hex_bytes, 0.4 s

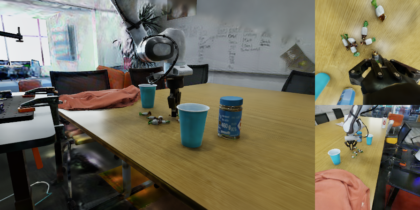R 75 243 868, 1 100 1, 33 -1 94, 21. Camera 267, 0 23 97, 100 0 0

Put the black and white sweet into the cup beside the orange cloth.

AB2A415358068098F0FFF
